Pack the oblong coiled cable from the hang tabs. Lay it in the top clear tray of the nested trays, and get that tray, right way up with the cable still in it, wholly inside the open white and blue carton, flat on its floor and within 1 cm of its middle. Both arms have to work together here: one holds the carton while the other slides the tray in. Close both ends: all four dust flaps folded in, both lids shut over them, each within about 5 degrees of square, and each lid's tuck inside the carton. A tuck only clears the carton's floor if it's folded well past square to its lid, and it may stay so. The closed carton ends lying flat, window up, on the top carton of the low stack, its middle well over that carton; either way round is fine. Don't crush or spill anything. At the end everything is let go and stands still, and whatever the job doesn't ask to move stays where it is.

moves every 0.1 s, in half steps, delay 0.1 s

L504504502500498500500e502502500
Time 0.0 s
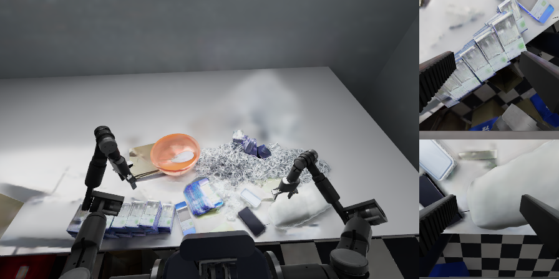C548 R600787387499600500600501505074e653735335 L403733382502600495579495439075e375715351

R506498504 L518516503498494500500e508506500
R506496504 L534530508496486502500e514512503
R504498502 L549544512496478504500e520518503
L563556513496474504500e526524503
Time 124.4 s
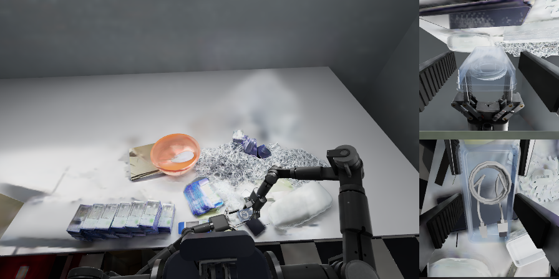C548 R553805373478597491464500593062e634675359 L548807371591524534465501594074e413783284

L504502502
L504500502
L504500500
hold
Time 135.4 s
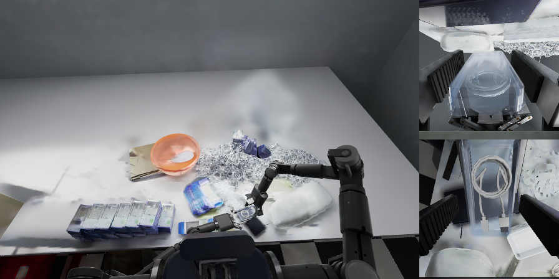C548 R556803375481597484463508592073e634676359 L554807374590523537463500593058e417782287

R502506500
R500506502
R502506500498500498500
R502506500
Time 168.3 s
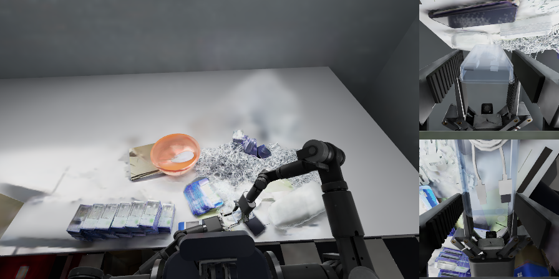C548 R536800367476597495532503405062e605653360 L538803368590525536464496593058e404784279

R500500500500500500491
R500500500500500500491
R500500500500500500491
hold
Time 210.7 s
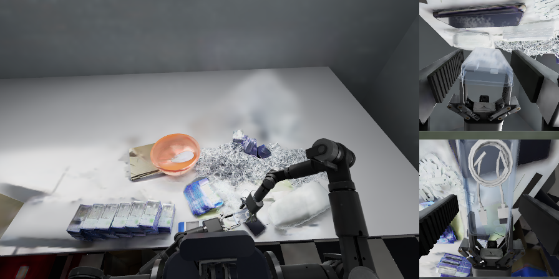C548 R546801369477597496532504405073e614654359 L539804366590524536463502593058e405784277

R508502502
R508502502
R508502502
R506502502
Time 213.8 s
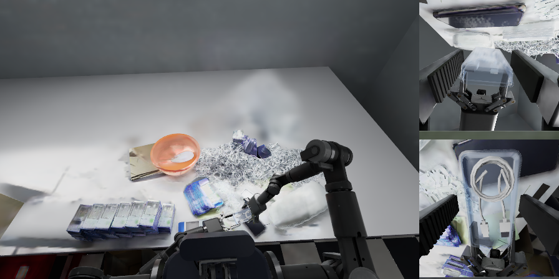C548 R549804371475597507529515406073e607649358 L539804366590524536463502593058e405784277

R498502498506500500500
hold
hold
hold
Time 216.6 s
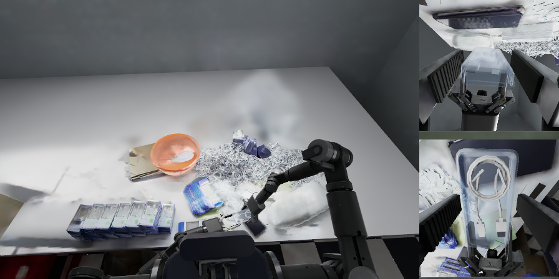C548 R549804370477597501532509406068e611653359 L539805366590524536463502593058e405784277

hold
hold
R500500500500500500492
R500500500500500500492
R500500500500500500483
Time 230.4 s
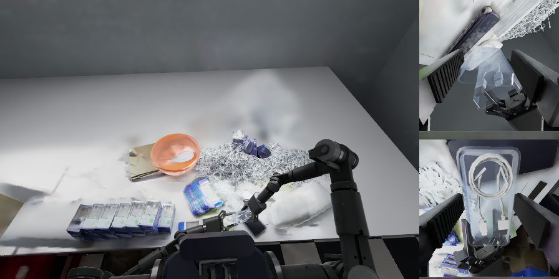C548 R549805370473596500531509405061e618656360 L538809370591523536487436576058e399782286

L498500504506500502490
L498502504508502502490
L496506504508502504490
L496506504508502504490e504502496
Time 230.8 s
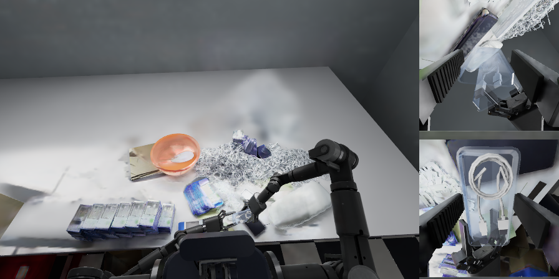C548 R549805370473596500531508405061e618657360 L538809371590523536488433573058e399782286

L498504504506502502490
L498502504
hold
hold
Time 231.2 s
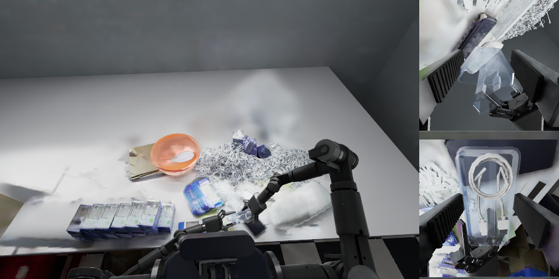C548 R549805370473596500532508406061e618657360 L537810371590523536489431572058e399782286

hold
L498502500
L498504500
L498504502504500502490
L498504500
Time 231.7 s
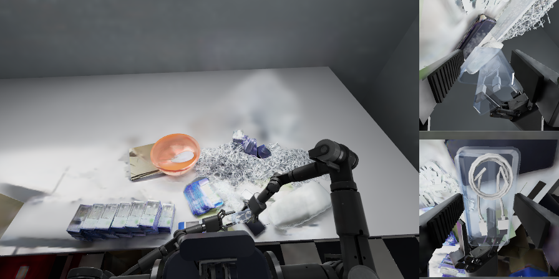C548 R549805370473596500532508406061e618657360 L537810372590523536490430571058e399782287

L498504500
L500506502502502500490
L498506502e508502492
L498506500e515506481
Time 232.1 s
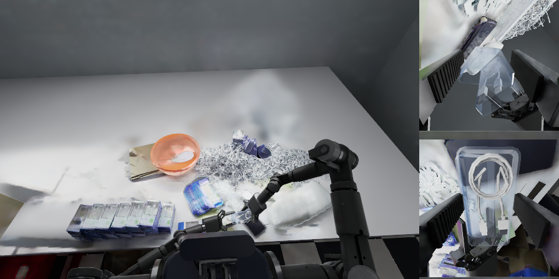C548 R549805370473596500531508405061e618657360 L537811372591523535491429569058e399782287

L500500500
hold
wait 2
R500496500
R500490500
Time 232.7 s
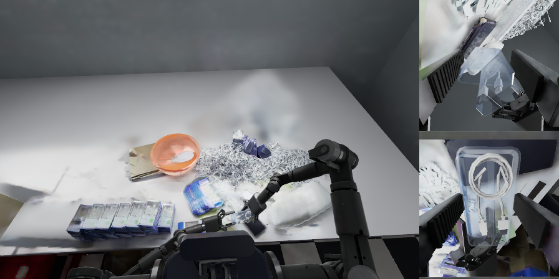C548 R549805370474596500532508406061e618656360 L537811372591523536490429570058e400782286

R502486502
R504486504
R504492502
hold
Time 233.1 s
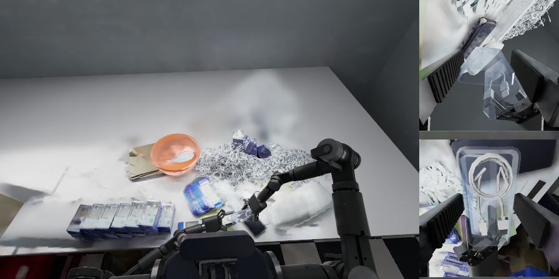C548 R549802371473596500531509405061e619655359 L537811372591523536491429570058e400782285

hold
hold
R504500500500492498490 L490498496498498500490
R506498502502484498490 L480494491494498498490
R506498502502482498490 L475494487490498496490
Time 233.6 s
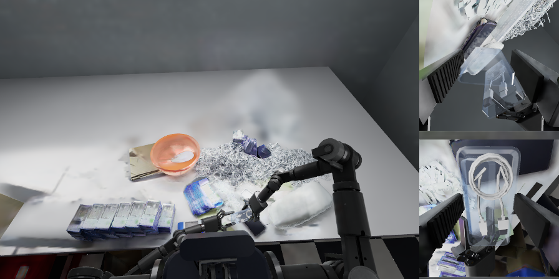C548 R550802370474597499538509408061e620655359 L535811371590524536490430571058e399783283

R506498502502486498490 L478494491492498498490
R506498502502486498490 L480492491492498498490e495504474
R508498500502484498490 L478488489492496496490
R506498502502484498490 L476488491492496496490
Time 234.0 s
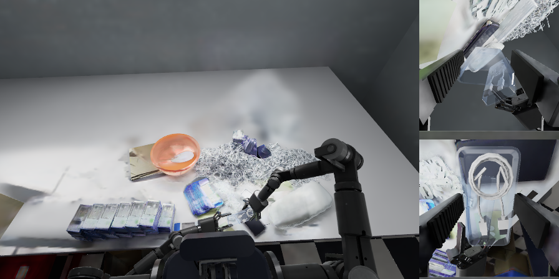C548 R551801371476597497549510413061e622656359 L530810369590524536487435575058e397783279

R506498502502484498490 L478492491492498496490
R506500502502484500490 L478490493490496496490
R506500502502482498490 L476490491488496495490
R506500500502482498490 L476488489488496493490e481498483
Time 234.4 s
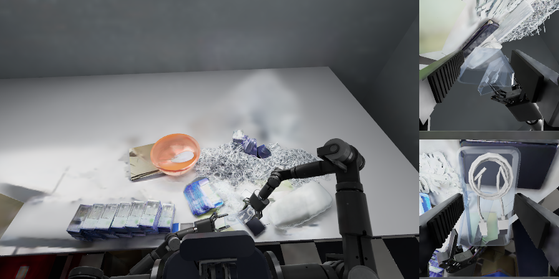C548 R553801371478597496560510421061e624657358 L525808366590524536484441579058e394783274

R504500500502486498490 L478492491490496496490
R506500500502484498490 L480488495488494495490
R506502502502478498490 L480480501482492491490
R506502502502480498490 L482478501482492489490e499500478
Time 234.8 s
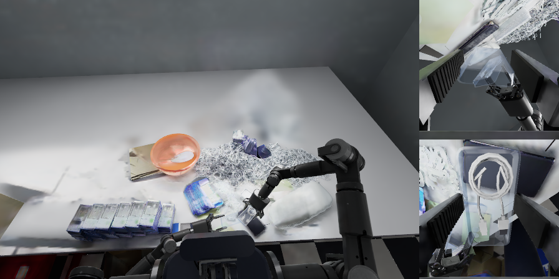C548 R554801371480598494571511431061e624658359 L520806365590524537478451584058e393784269

R506504502502476496490 L482478505480488489490
R506506500504472496490 L484478507476486489490
R502504500502482498490 L490480506482490491490
R502506500502480498490e504516504 L492478508482490489490e511500484
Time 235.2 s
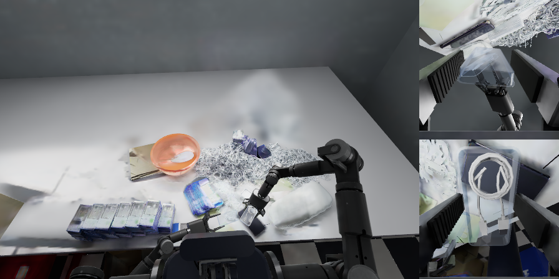C548 R556802372483598493582510444061e624660359 L517803366588524540469466589057e396784263

R504510502504472496490e502518504 L487474511477488487490e517500481
R502508498502482498490 L492480508484492491490
R500510498502480498490 L491478512484490491490
R504512500502472496490 L488478509478488489490
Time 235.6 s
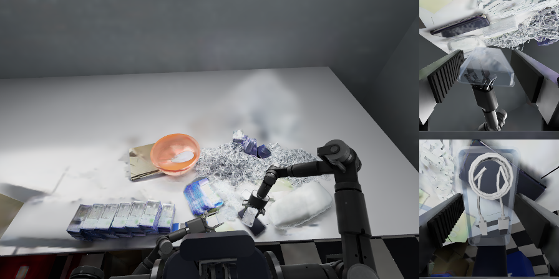C548 R556804372486599493591510460061e624663360 L515798368586522545457485589057e394783264

R502510500502482498490 L490488500488496495490
R498510500502482498490 L492490500490496498490
R502510500502476496490 L490482508482490491490
R500510500502480498490 L494486508488494489490
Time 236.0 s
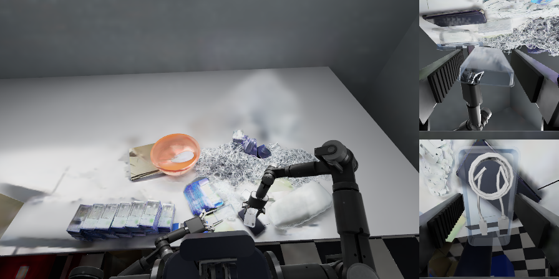C548 R557806372490599493597508476061e622665361 L513795369585523547452498588057e381781272

R500506498502490500490 L498492506494498494490
L500496502
hold
L500496500
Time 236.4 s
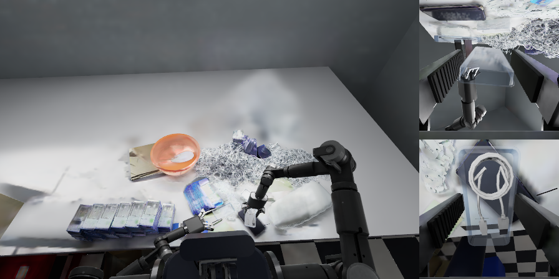C548 R557806372490599493598509481061e621666362 L512795370585522547451501587058e380781273

L500496500
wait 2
R500508500502486498490
R502516500504470496490
R500518500504466496490
R500518500502468496490
R500512500502482496490
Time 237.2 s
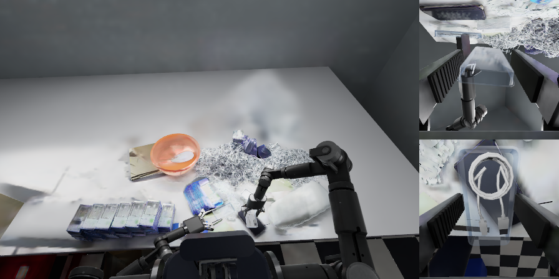C548 R557810372494600494600506505061e619667363 L512795370585522547451501587058e380781273

R502510500502484496490
R504512498502478498490
R502512498502480498490
R502512500502480496490
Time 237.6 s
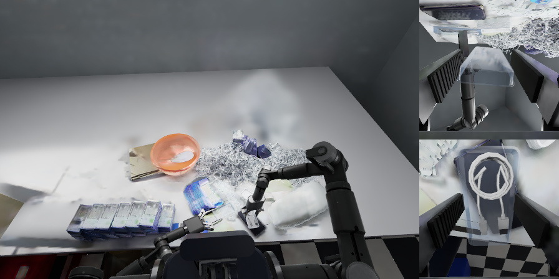C548 R557812372496600495598504518061e616669363 L512795370585522547451501587058e380781273

R500510500502480498490
R500510498502482498490e498512502
R502508500502486498490
R498508498502486498490
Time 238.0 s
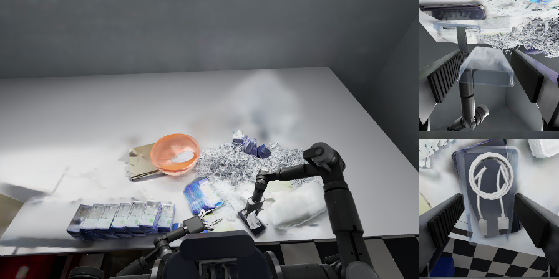C548 R558814373499600497595502531061e615670364 L512795370585522547451501587058e380781273

R500508500502486498490
R500506498500488498490
R500506498500490500490
R500506500502490500490
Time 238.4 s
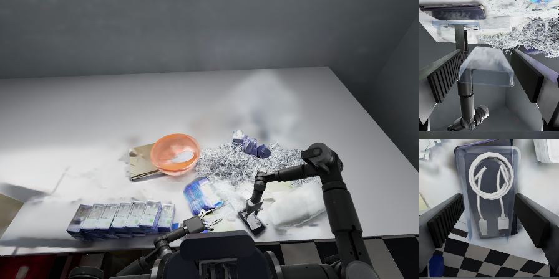C548 R558815372500600498592501540061e614671364 L512795370585522547451501587058e380781273

R502506500502492498490
R500504500500494498490
R500504500500492500490
R500504500500492500490
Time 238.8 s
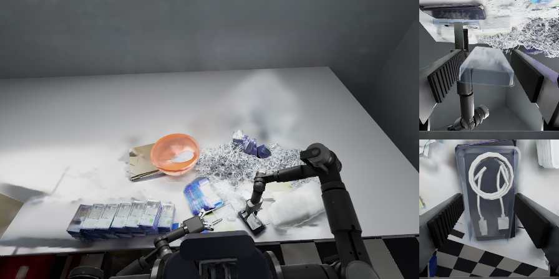C548 R558816373501600499589500546061e613672365 L512795370585522547451501587058e380781273

R500504498500492498490
R500506498502492498490
R500506500502490500490
R502504498500490500490
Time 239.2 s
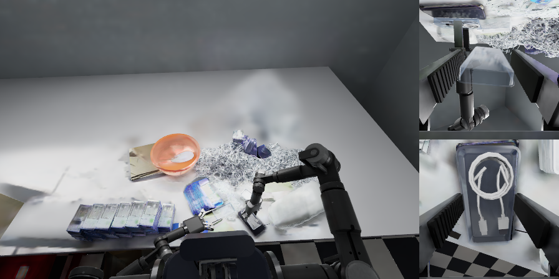C548 R558817373501600500586499551061e612672365 L512795370585522547451501587058e380781273

R502504498500492498490
R500504500502492498490
hold
Re506506500
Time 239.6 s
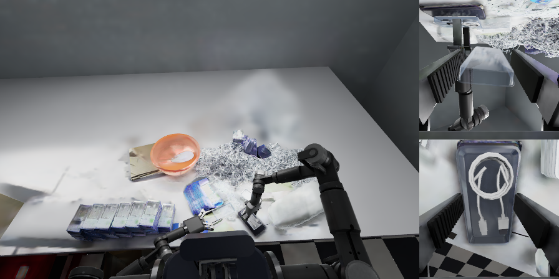C548 R558818373502600501583498555061e611673365 L512795370585522547451501587058e380781273

Re508506500
hold
hold
hold
